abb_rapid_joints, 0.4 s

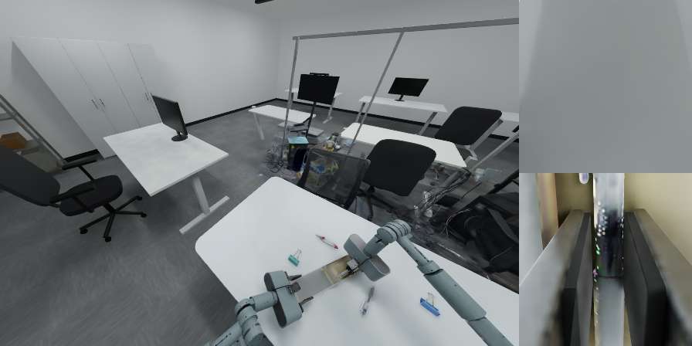R joints 144 -50 -118 -91 48 102 -89, 470 -432 21, 0 0 -100, 93 36 0, 11. L joints -100 -103 150 -89 2 38 19, 396 -188 25, 30 -78 -55, -94 -35 0, 75. Base. Camera 212 2 797, 79 0 -62, 0 -100 0
T_ROB_R: MoveAbsJ [143.8,-49.6,-118.0,-90.7,48.3,101.5,-89.5], vmax, fine, tool0;
T_ROB_R: g_MoveTo 10.9;
T_ROB_L: MoveAbsJ [-99.7,-102.7,149.6,-88.9,1.8,37.7,19.2], vmax, fine, tool0;
T_ROB_L: g_MoveTo 74.9;
Set_base [0.0,0.0,0.0];

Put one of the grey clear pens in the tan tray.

T_ROB_R: MoveAbsJ [143.8,-49.6,-118.0,-90.6,48.1,101.4,-89.5], vmax, fine, tool0;
T_ROB_R: g_MoveTo 25.9;
T_ROB_L: g_MoveTo 33.6;
